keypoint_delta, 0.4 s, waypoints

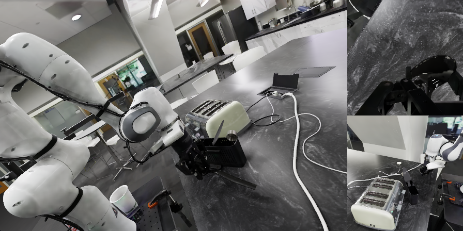R -94 389 492, 12 99 -12, 64 2 76, 54. Camera 512, -16 30 94, 88 48 0

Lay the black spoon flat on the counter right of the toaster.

R530569450546494512498491447
